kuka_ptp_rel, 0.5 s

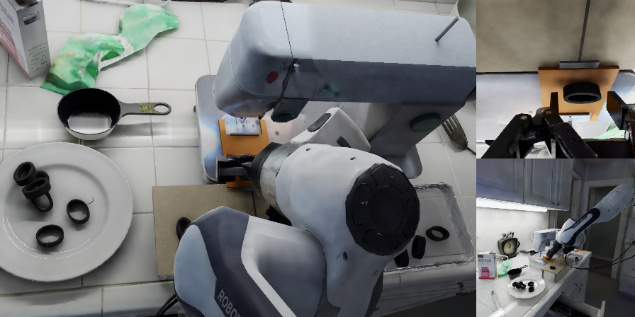R joints 10 27 -10 -113 19 171 -15, 739 -12 97, 52 1 -85, -1 100 0, 55. Camera 457 198 709, 41 -27 -87, -12 -96 25

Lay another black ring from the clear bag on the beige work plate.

PTP_REL {A1 0.00, A2 -4.56, A3 -0.65, A4 -3.31, A5 -0.70, A6 -1.61, A7 -1.69}
GRIP(36.3)
